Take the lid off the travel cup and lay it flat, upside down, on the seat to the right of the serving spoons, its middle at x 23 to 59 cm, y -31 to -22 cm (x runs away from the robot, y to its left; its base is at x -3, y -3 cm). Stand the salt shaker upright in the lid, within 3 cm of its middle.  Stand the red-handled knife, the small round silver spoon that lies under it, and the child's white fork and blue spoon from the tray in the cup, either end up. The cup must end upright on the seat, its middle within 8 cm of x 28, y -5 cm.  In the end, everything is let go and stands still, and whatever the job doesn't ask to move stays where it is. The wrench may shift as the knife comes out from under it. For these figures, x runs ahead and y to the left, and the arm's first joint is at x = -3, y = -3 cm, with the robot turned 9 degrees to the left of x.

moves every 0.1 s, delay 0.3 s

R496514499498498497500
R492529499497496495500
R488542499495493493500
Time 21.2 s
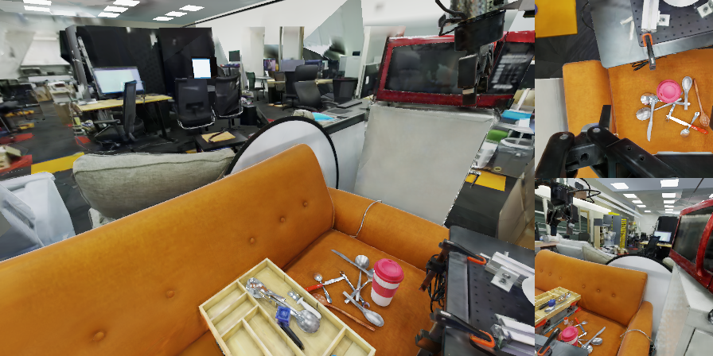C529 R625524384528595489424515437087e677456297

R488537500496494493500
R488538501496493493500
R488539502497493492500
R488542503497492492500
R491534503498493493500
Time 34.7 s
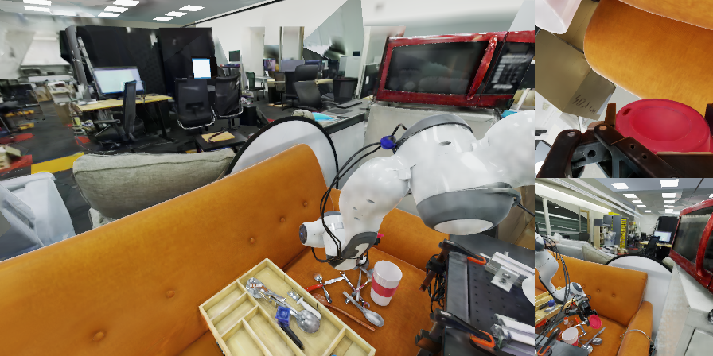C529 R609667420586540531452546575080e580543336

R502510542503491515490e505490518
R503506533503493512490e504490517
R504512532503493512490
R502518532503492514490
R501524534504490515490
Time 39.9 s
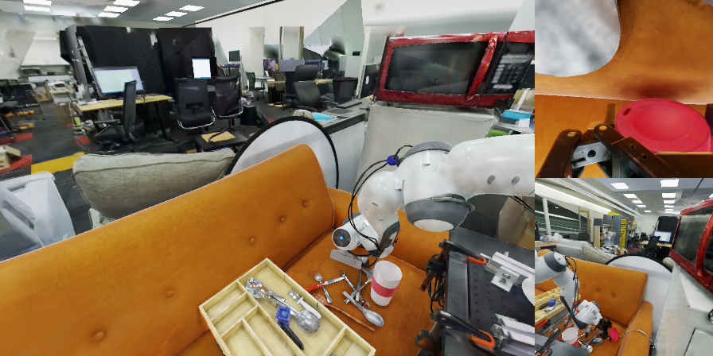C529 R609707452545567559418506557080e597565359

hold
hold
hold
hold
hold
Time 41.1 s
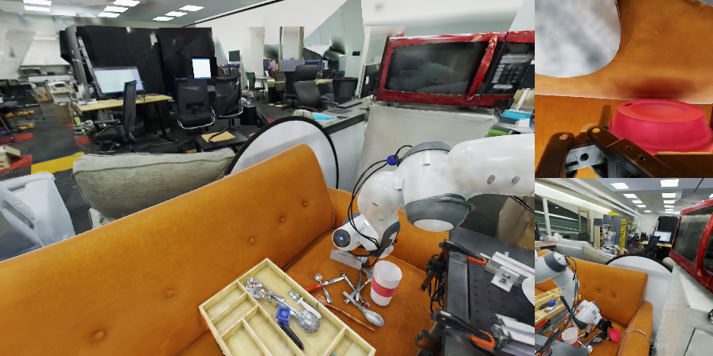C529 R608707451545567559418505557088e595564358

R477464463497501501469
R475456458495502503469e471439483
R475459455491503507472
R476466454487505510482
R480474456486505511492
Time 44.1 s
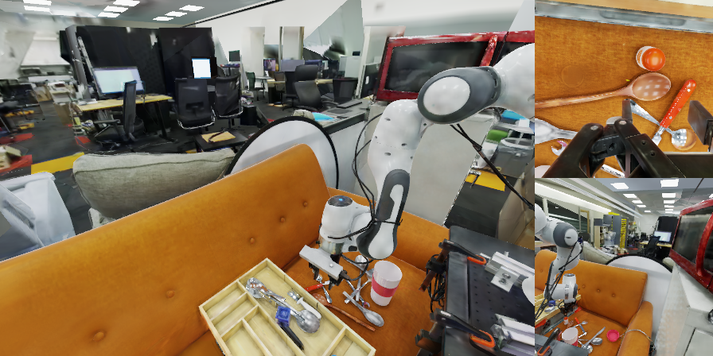C529 R548681375491599489428501570055e605520376

R493515499496505505500
R494515500496505505500
R494515501496505505500
R495515501496505505500
R497514503497504504500
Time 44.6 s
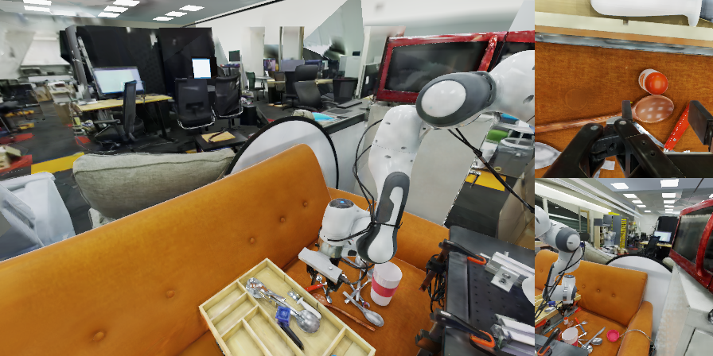C529 R545682371486598485429501571055e607524378

R499513505498504504500e501514503
R500513507499504503500
R501512507499504503500
R502511506500504502500
R503511505500504502500
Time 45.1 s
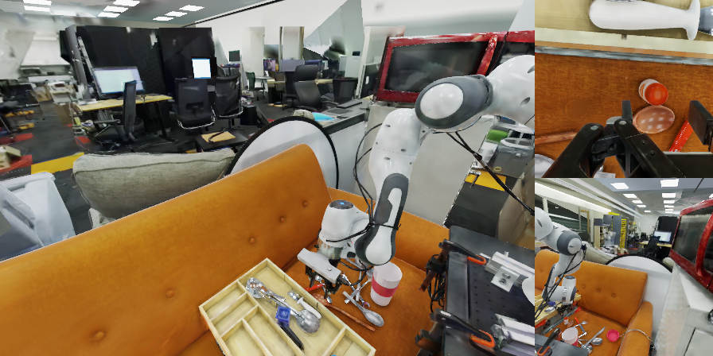C529 R543683370483597482430501571055e609526380

R503511505500503501500
R504509505
R502506505
R500502504
R498500502
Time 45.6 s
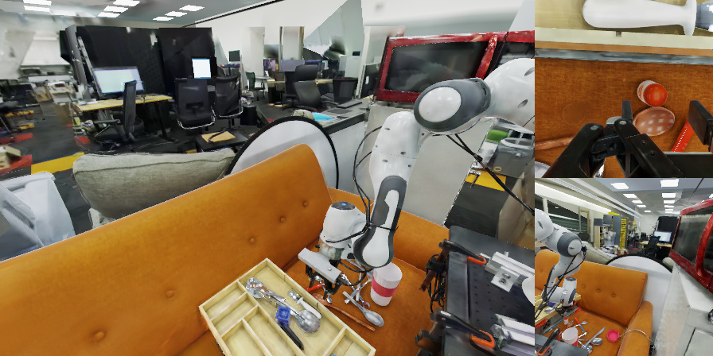C529 R544686371481597482432501573055e608528380

R498499501
hold
hold
hold
R502499500
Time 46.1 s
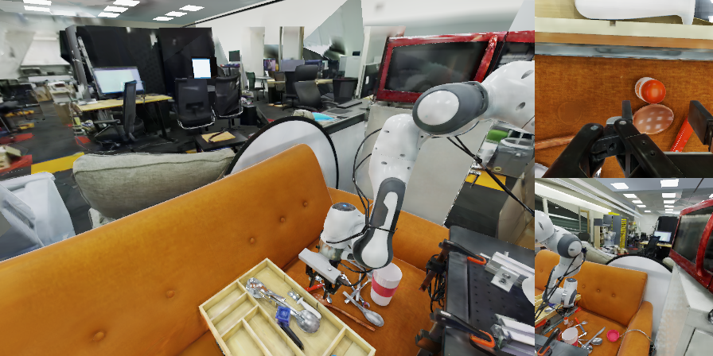C529 R543686372481597482432500574055e608529380

R502499500
R502499500
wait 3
R499513498501500498500
R497524498502500497500
R494532497503500497500
R492535496503501497500
R492533496502501498500
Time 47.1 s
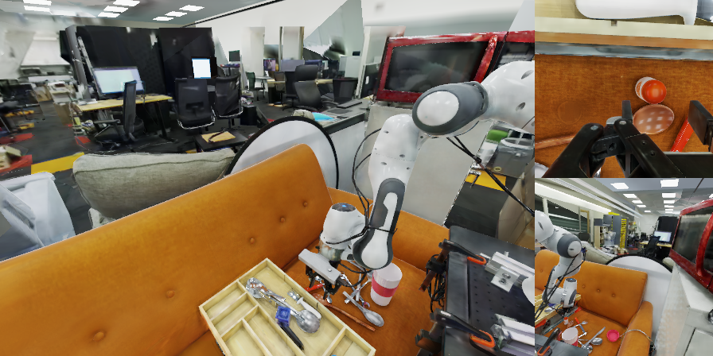C529 R544688372482597483432500573055e607530378

R492529498
R494525500
R496521501
R497519501
R497518500
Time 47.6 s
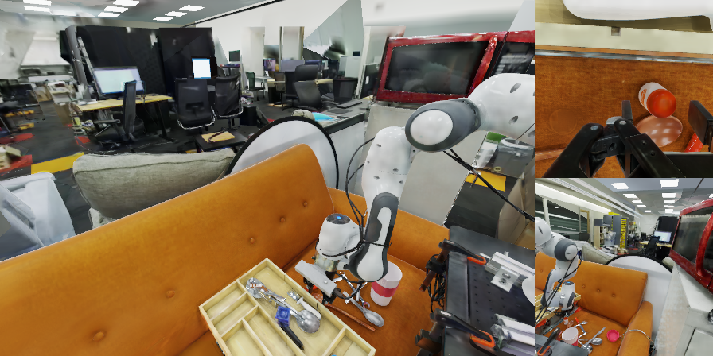C529 R542697369485598486431500572055e602536374

R497517499
R497517499
R497514499
R498511499
R498508500
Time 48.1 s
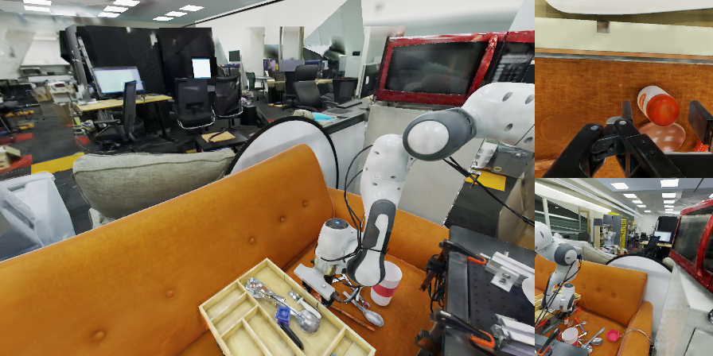C529 R541701370484598486432499573055e602541374

R499507500
R499506500
R500506499
R500506499
R500504498
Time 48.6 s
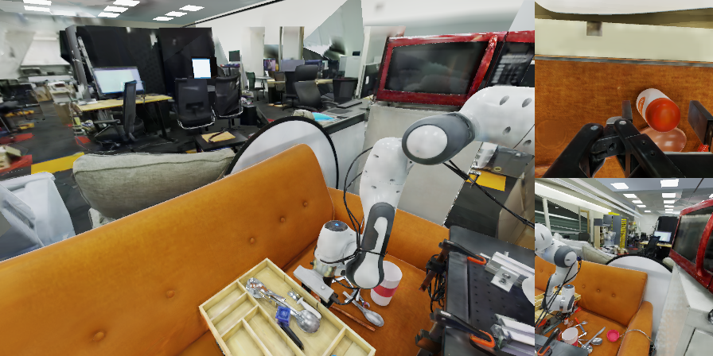C529 R541702370484598486432499573055e602543373

R499502499
hold
R498499499
R499498499
R499498499
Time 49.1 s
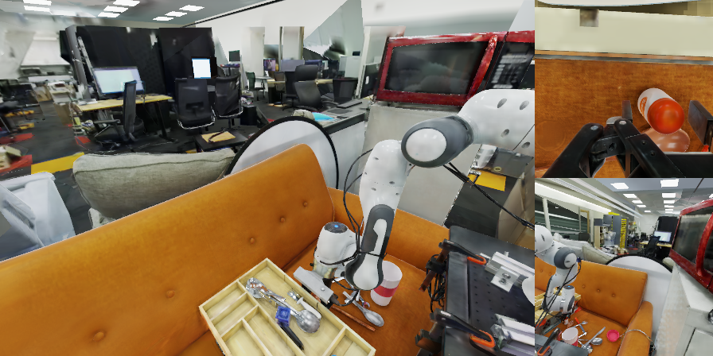C529 R541704370485598486432500573055e602544373

hold
hold
hold
hold
hold
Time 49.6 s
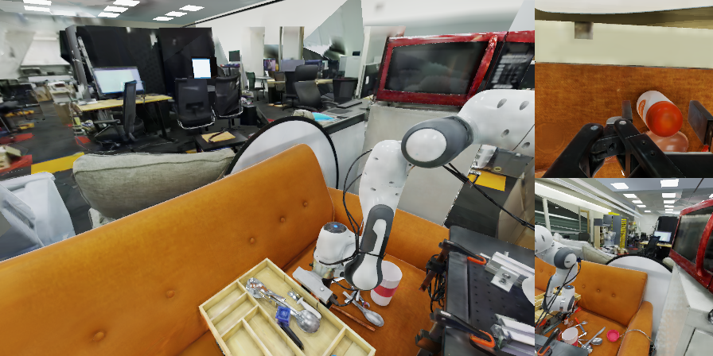C529 R541704370485598486432500573055e602544373

hold
R501499500500500500460
R501499500500500500460
R501499500500500500460
R501499500500500500460
R501499500500500500468
R501499500500500500470
R501499500500500500470
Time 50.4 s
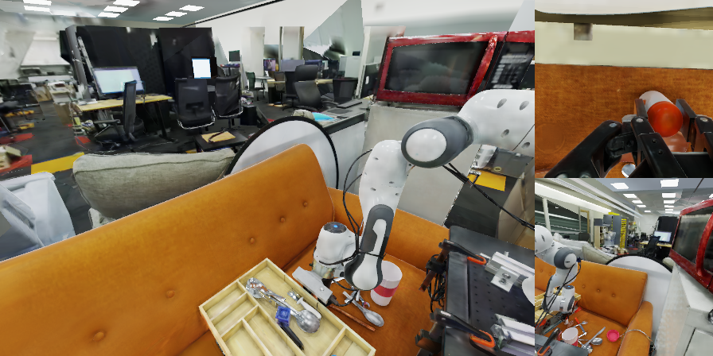C529 R541704370485598486432500573031e602544373

R501499500500500500470
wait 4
R505477504
R510455508
R519446519500499500490
R527444528500497500490
R534459533500496500490
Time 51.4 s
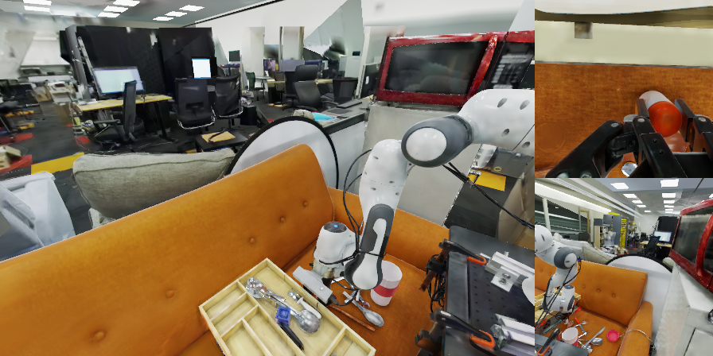C529 R541702370485598486432500574030e603541375

R539475533499494500490
R539488532499493500490
R527495520499494500490
R523498520499494501490
R521499522499493501490
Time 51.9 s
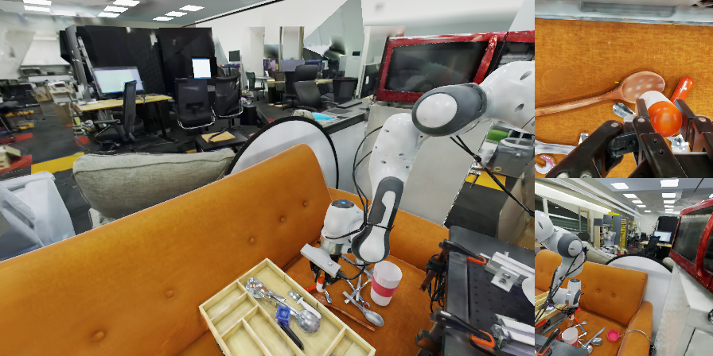C529 R553688385486598487432500573030e612529382

R522499528499493501490
R517499524500494501490e522500512
R519499528500494501490e523501511
R520500530500494501490
R522500534500494501490
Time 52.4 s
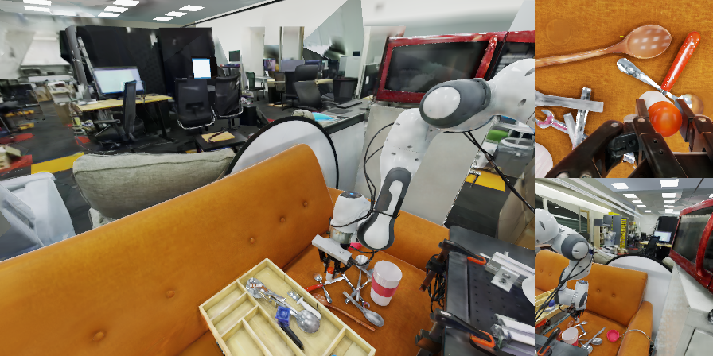C529 R562688394486598485429501570030e622528388

R515500529500495501490
R517501531500495501490
R518502532500495501490
R520503536500494501490
R514503529500495501490
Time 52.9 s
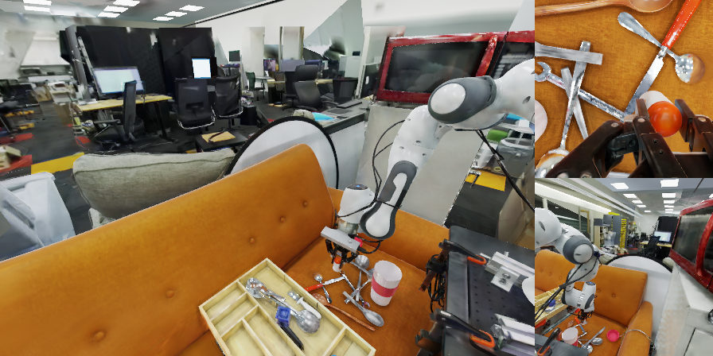C529 R572687404487598485426501567030e632528392

R516504531500495502490
R517506532500495502490
R520507537500495502490
R514508530500496502490
R515509532500495502490
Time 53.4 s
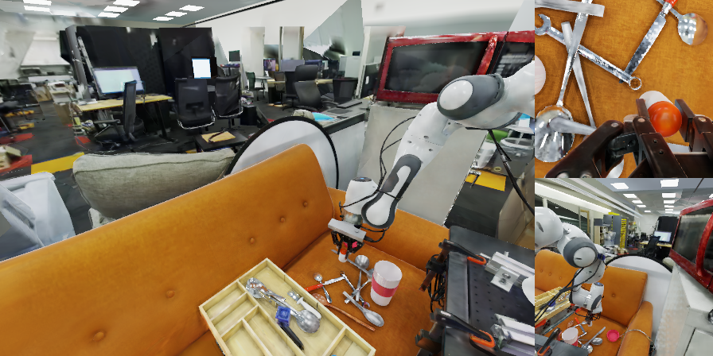C529 R581686415488598484423501564030e641528395

R516510533500495502490
R519510538500494502490
R513509531500496502490e512517502
R515509533500496502490e512518502
R516510533500496502490
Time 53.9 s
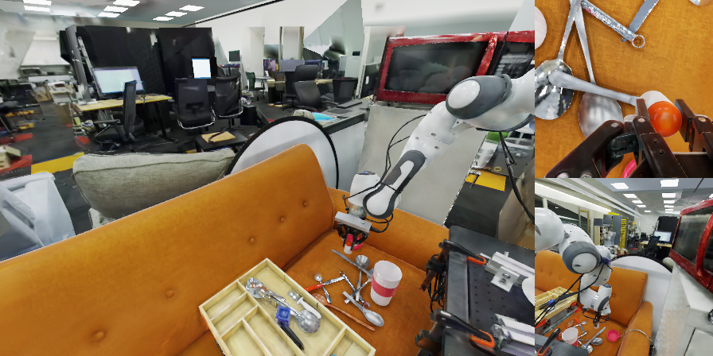C529 R591686426489598483420501561030e649529396

R518510536500495502490
R513509531499496502490
R512509529499496503490
R509510525499497503490
R507510523500497503490
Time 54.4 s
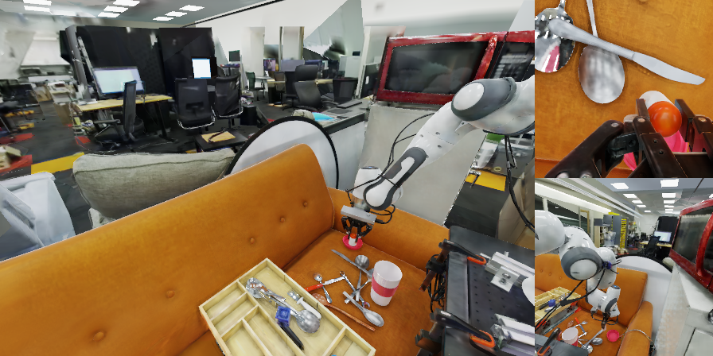C529 R600686438490598483418502557030e654531397

R505510520500498502490
R503510517500498502490
R501509514499498502490
R500508513499498502490
R500508513499498502490
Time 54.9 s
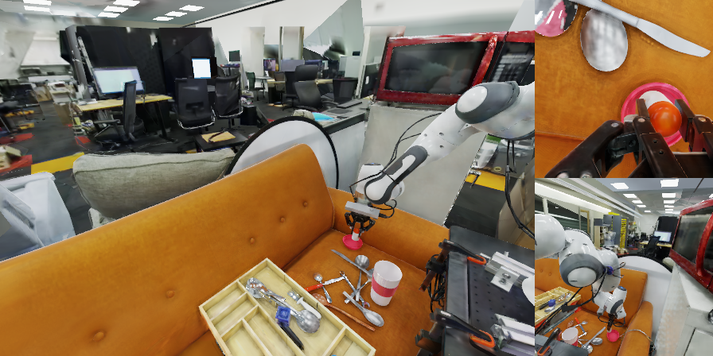C529 R606687444490598483417501555030e658534397

R500508513500498502490
R501508512500498503490
R499508510500499503490
R498508507e496511500
R496508505e494510500
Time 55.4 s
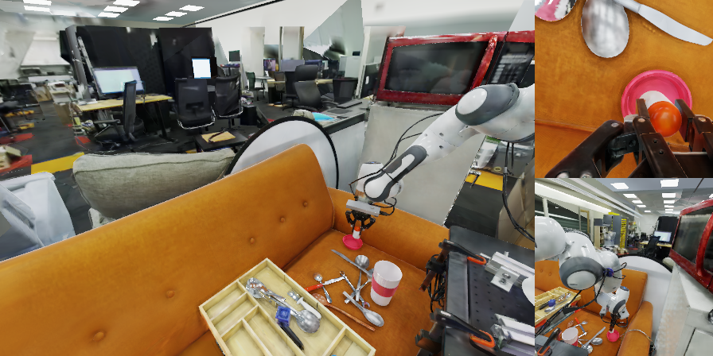C529 R607687448491598483416502554030e659535397

R495508505
R497508506
R497508506
R497508505
R498507504
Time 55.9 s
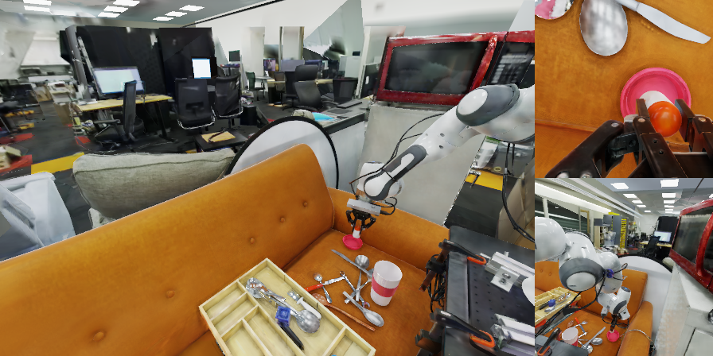C529 R608687448489598482416500555030e659536397

R499505503
R500502502
hold
R501498500
R502498499
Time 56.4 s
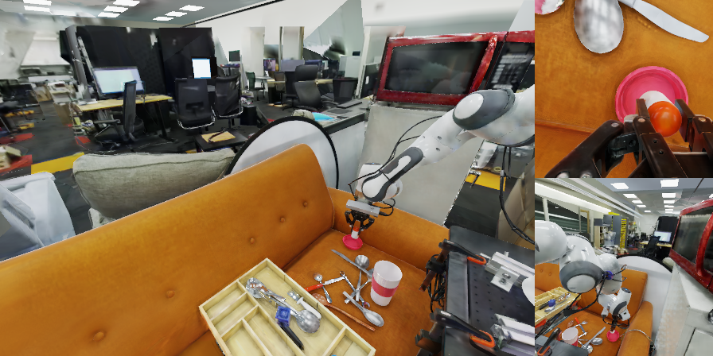C529 R607689449488598483416500554030e658538397

R501498499
R501498499
R501498499
R501498499
R501498499
R501498499
R500510501
R500520502
R500527503
R499531505
R498527505
R497524505
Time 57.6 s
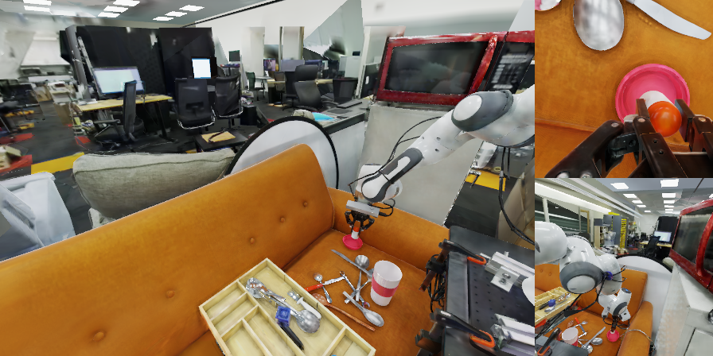C529 R607691450489598483416500554030e657540396

R496521505e485522496
R497519504e484520496
R497518504
R496517504
R497517503
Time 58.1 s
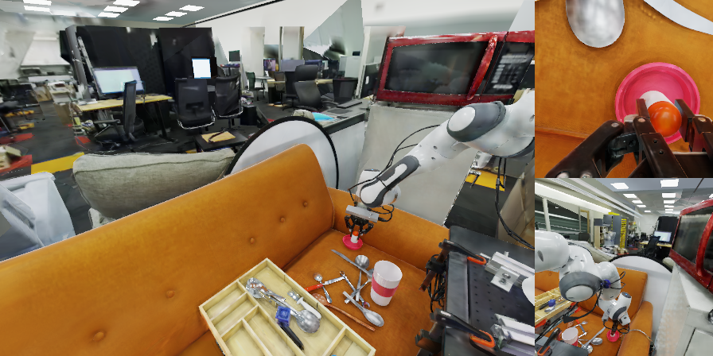C529 R608698450488598482416499554030e656547396

R498517503
R499515502
R499512502
R499509502
R499507502
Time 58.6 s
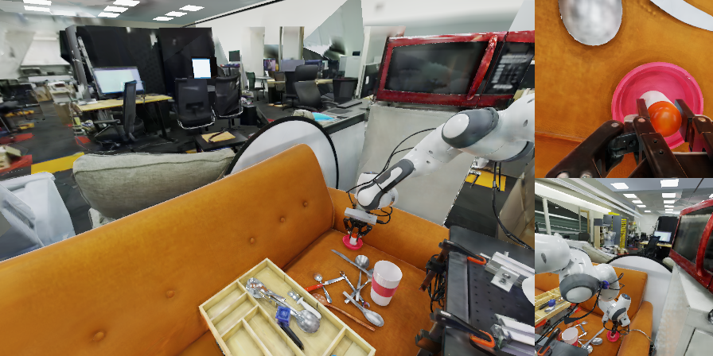C529 R607702450488598483416499554030e653550395

R499506502
R499506501
R499505500
R500503500
hold
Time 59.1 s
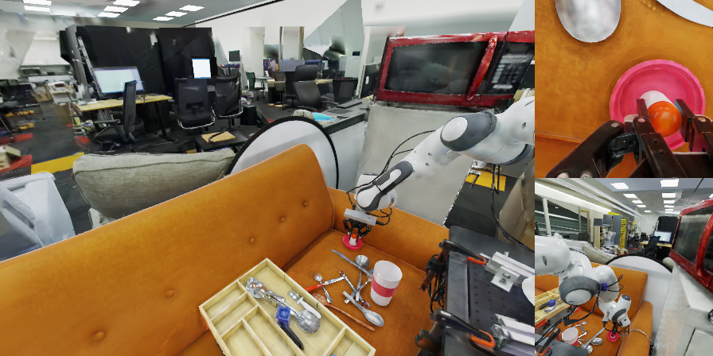C529 R607703451488598483416499554030e653552394

hold
hold
hold
hold
hold
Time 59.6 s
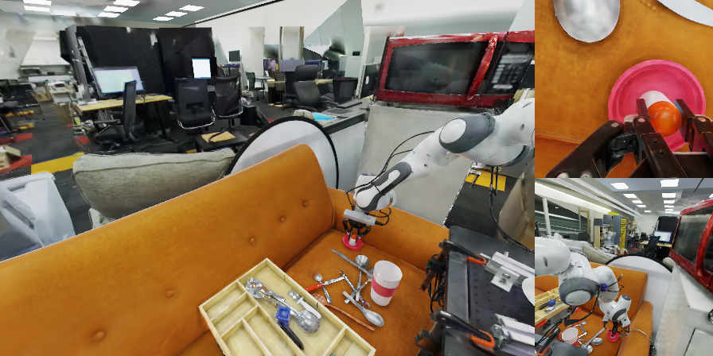C529 R607704451489598483416500554030e652553394

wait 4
R501501499500500500517
R501501499500500500517
R501501499500500500517
R499500500500500500509
R497496503
R497494504
R497494504
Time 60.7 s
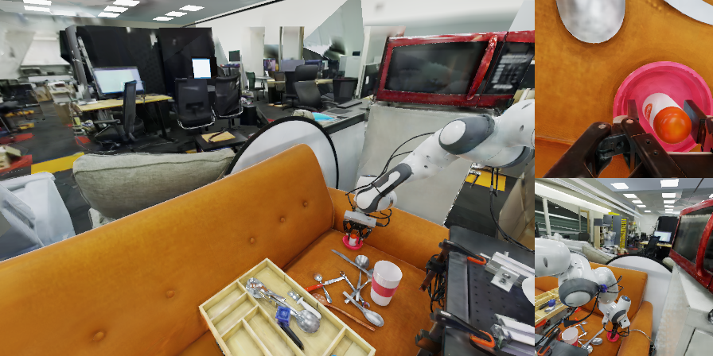C529 R608705450489598482416501554047e652554394

R496495501
R497495500
R498496499
R499497499
R499475498500499500500
